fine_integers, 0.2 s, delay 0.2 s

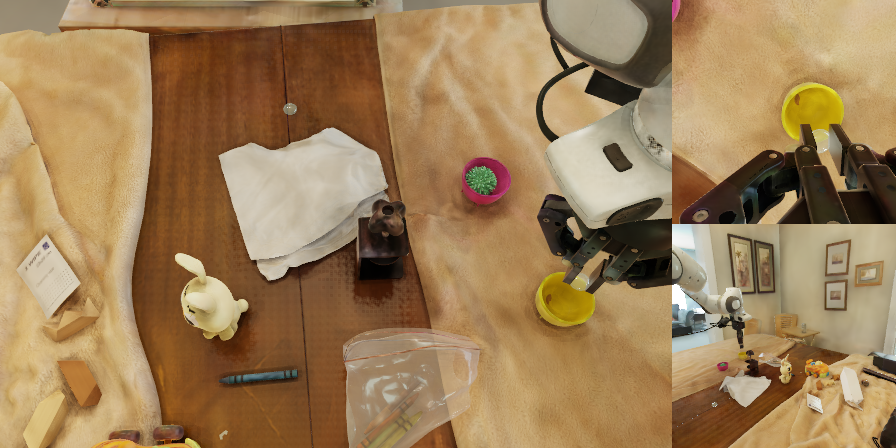R 643 433 95, 8 6 -99, 49 87 10, 18. Camera 818 189 545, -45 -1 -89, -1 100 0
64340,43294,9532,7876,29740,1268,1773

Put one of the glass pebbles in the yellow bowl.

64082,43150,9587,7852,29750,1248,0
